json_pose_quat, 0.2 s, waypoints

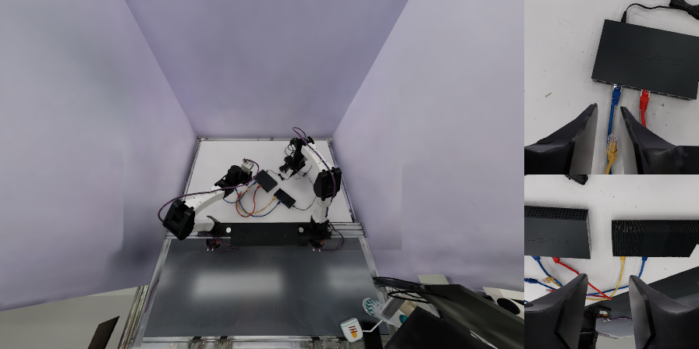R 321 -161 150, -4 9 -99, -72 -70 -3, 36. L 308 92 134, 69 -52 -50, -60 -80 2, 22. Camera -171 11 954, 52 0 -86, -1 -100 -1
{"right": {"position": [0.321, -0.161, 0.150], "rotation": [0.033, -0.920, 0.389, 0.038], "gripper": 0.036}, "left": {"position": [0.308, 0.092, 0.134], "rotation": [0.165, 0.823, -0.267, 0.474], "gripper": 0.022}}

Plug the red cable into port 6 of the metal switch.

{"right": {"position": [0.327, -0.189, 0.154], "rotation": [0.002, -0.917, 0.398, 0.000]}, "left": {"position": [0.296, 0.133, 0.146], "rotation": [0.135, 0.860, -0.250, 0.424], "gripper": 0.023}}
